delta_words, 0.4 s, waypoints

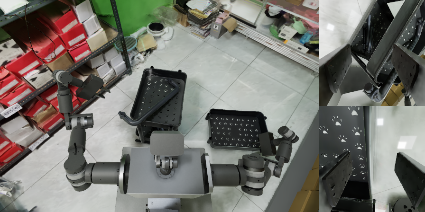R 724 1292 406, -33 94 12, -7 10 -99, 50. L -356 909 643, 55 82 19, 72 -57 40, 48. Camera 1430, 0 86 52, 100 0 0

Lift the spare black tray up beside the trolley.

R left 45 down 38 away 15 tipleft 1 close 2 L right 2 up 2 tipaway 0 close 1
